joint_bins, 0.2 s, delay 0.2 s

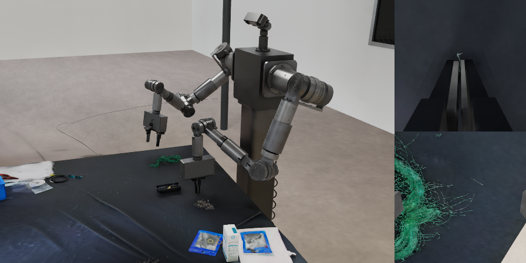R joints 140 -77 -110 -85 30 118 1, 496 -264 90, 17 7 -98, 38 -93 0, 80. L joints -111 -89 145 -104 -19 114 26, 406 196 12, 0 0 -100, -100 -5 0, 1. Camera 946 1677 872, -32 -88 -34, -94 34 0

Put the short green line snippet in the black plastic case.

128 128 128 128 128 128 128 255 124 125 126 121 124 140 126 0
